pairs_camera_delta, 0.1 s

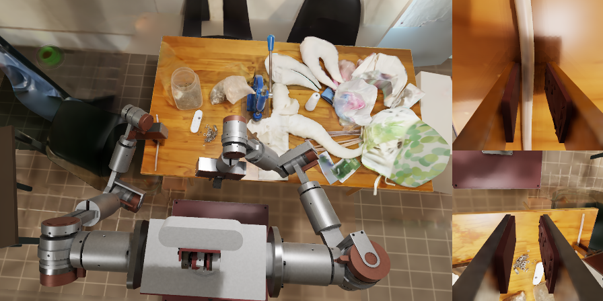R -45 97 1053, -22 31 92, -97 -11 -20, 17. L -321 -46 1380, 15 33 93, 99 -1 -16, 18. Camera 1312, 0 -32 -95

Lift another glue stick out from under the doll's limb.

R: position x=+0 y=+0 z=+0 grip=-1 | L: position x=+0 y=-3 z=-9 rotation rx=+0.1 ry=+0.0 rz=-0.1 grip=-1
